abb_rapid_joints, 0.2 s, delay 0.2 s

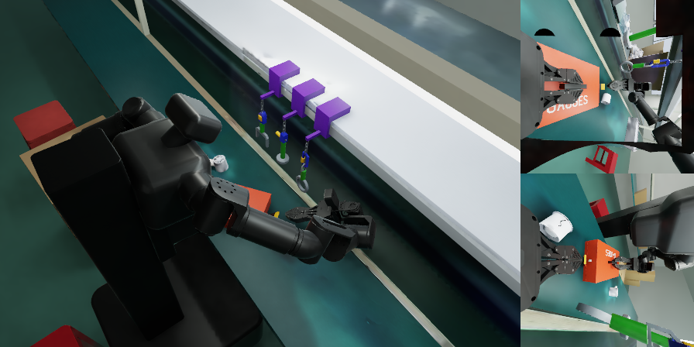R joints -61 -43 100 -54 -60 -46 98, 332 -153 69, -60 68 -41, 75 66 0, 0. L joints 60 26 -7 -149 -9 16 -28, 191 26 92, 53 -71 -46, -80 -60 0, 14. Camera -234 -789 1292, 37 54 -76, 82 -57 -1
T_ROB_R: MoveAbsJ [-61.1,-43.4,100.4,-54.2,-60.0,-45.7,97.6], vmax, fine, tool0;
T_ROB_R: g_MoveTo 0.0;
T_ROB_L: MoveAbsJ [60.3,25.5,-7.5,-149.5,-8.8,16.0,-28.3], vmax, fine, tool0;
T_ROB_L: g_MoveTo 14.2;

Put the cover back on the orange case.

T_ROB_L: g_MoveTo 40.4;
